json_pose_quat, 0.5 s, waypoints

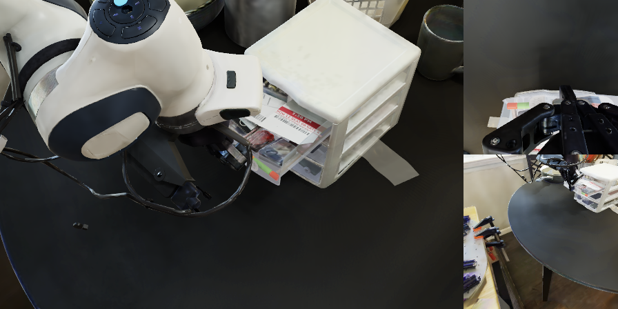R 571 -34 136, 32 0 -95, -2 100 0, 0. Camera 232 -417 864, 39 42 -82, 74 -68 0
{"arm": {"position": [0.571, -0.034, 0.136], "rotation": [0.162, -0.009, 0.987, 0.001], "gripper": 0.000}}

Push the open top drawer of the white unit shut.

{"arm": {"position": [0.650, -0.030, 0.134], "rotation": [0.158, -0.013, 0.987, 0.004]}}
